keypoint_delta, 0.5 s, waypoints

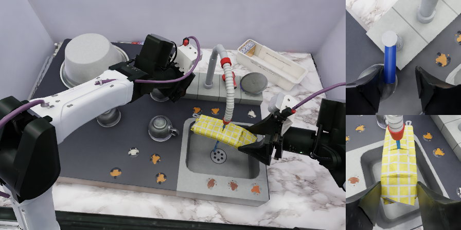R 191 520 248, -83 36 42, 45 2 89, 57. L 13 551 446, 56 64 53, 64 8 -76, 48. Camera 695, 0 85 52, 100 0 0

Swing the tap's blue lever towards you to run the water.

R500500500519501537481500464 L440424506537479408576482464
